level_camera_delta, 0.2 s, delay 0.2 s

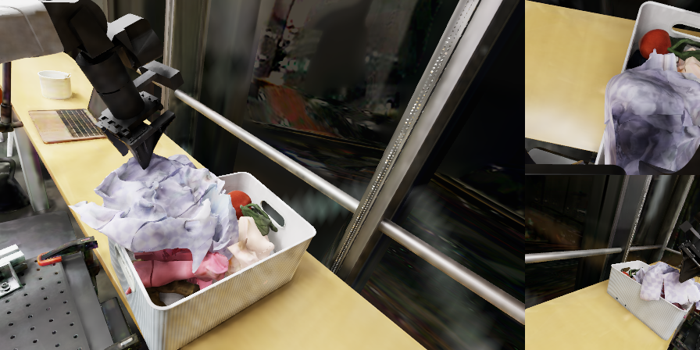R -193 293 489, 29 87 41, 83 -1 -56, 61. Camera 560, 11 49 87, 97 -22 0

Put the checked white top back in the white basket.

R509520509498498502501
